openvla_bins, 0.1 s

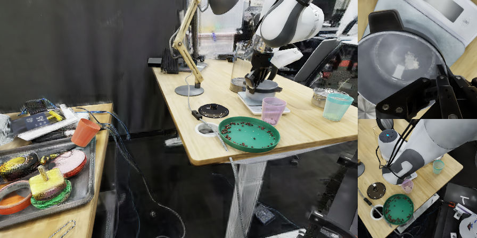R 299 -116 776, -1 77 64, -80 38 -47, 4. Camera 350, -1 -87 -49

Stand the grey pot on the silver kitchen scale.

128 128 128 128 128 128 1
